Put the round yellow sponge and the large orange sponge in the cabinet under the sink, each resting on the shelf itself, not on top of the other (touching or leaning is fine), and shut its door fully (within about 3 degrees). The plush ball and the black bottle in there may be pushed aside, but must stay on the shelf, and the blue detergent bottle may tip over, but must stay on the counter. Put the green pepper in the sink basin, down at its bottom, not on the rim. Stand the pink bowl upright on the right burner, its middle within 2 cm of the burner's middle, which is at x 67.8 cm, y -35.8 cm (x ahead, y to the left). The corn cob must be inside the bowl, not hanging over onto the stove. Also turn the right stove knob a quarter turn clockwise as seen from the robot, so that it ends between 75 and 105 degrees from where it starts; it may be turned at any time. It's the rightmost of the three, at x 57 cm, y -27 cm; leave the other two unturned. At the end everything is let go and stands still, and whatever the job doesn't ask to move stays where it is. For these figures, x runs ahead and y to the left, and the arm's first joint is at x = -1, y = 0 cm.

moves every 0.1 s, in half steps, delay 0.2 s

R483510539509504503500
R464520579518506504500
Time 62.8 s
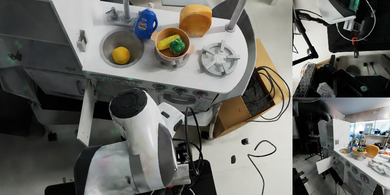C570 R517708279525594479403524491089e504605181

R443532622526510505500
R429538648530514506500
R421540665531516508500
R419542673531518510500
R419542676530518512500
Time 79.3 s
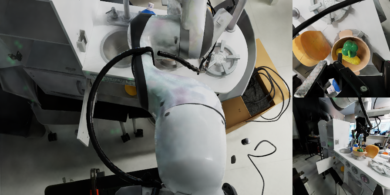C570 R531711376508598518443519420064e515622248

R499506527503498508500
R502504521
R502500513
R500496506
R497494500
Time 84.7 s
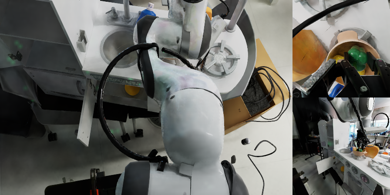C570 R530729381502599512444511418041e516631257

R393414520503532503490
R358436517504542504490
R335468515504548504490
R333490513504550504490
R349520514504550501490
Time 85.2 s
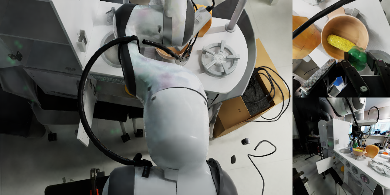C570 R510717385501599514429511431041e510630257

R363542519506548503490
R397582527507538501490
R426612535507528501490
R463632536506518500490
R488642536504510498490
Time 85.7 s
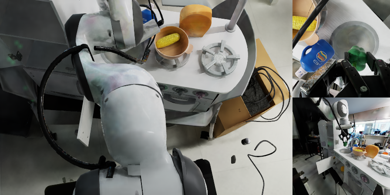C570 R482725385503599515413510452040e500633260

R502632535
R507620534
R505592532
R501570531
R498538528
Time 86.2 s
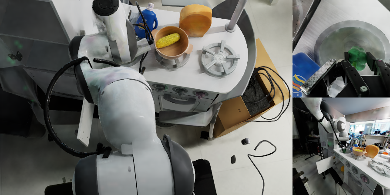C570 R481751387504599515411510455040e497643267

R499532518
R500532517
R500532517
R500530517501500499525
R499530516501500499525
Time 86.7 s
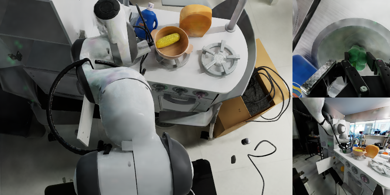C570 R481752389504599516411510455040e497646269

R500530514501500499525
R500526517503500500517
R499510518503500500507
R499494516
R502486510
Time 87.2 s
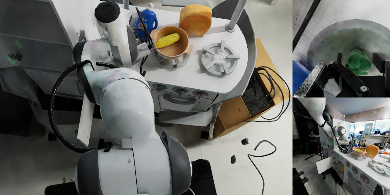C570 R481758390504599516411511455065e497648270

R500486503
R501492496
R500498492
R501500490
R501500490
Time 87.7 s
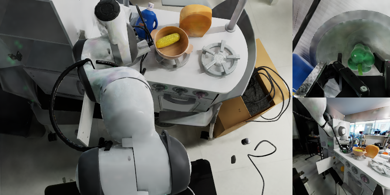C570 R481756392504598518411511455065e497649271

R500498492
R500498494
R500498494
R498496496
R498496496
